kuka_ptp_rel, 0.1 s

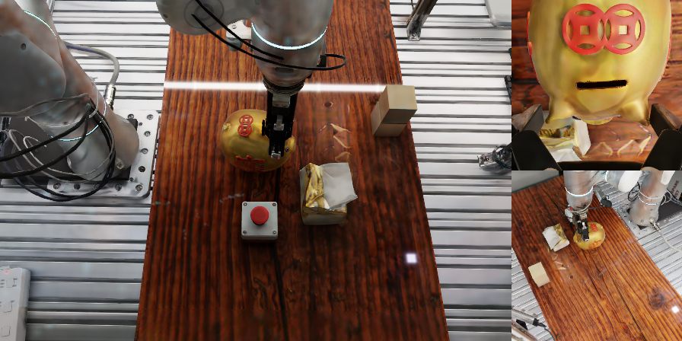R joints 23 -2 -7 146 -1 58 -157, 393 -3 108, 1 0 -100, 10 99 0, 91. Camera 354 -372 803, -1 38 -92, 100 2 0

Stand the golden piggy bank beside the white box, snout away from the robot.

PTP_REL {A1 -0.01, A2 -0.02, A3 0.00, A4 -0.07, A5 0.00, A6 -0.06, A7 -0.02}
GRIP(94.0)
